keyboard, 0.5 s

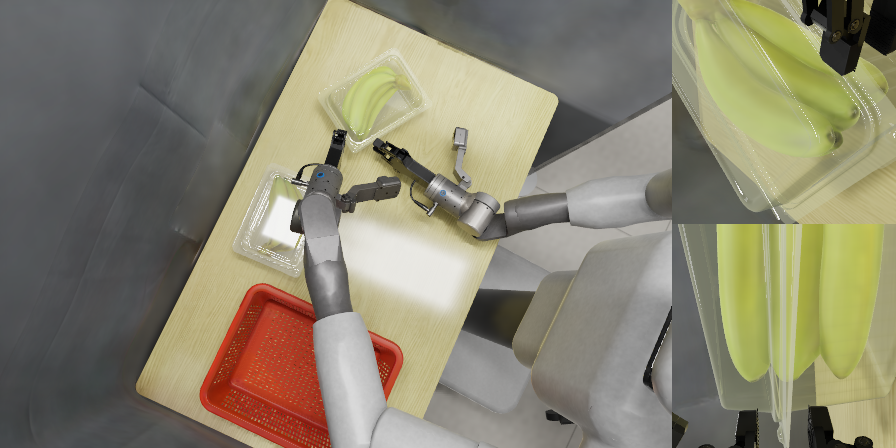R 99 1036 291, -79 11 60, 8 99 -7, 24. L 19 973 299, 19 61 77, -15 79 -59, 0. Camera 1104, 1 99 12, 100 -1 0

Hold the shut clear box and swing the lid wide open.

R> a6 f2 w11 x24
